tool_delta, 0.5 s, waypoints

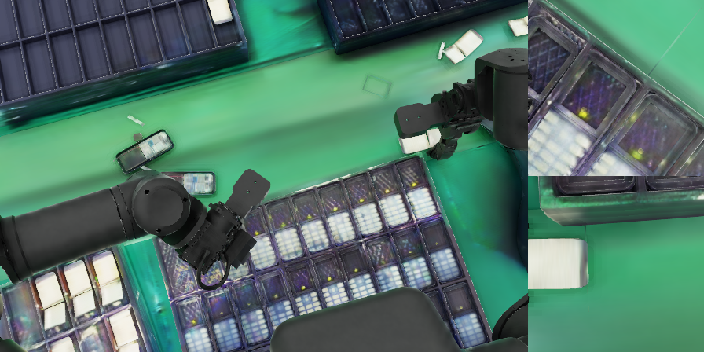R 336 1017 323, 0 100 -1, -23 1 97, 51. L -60 986 96, 0 100 0, 80 0 -60, 14. Camera 1030, 0 97 23, 100 0 0

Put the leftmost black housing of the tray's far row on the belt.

R500501503499502500499 L500500502500500500499
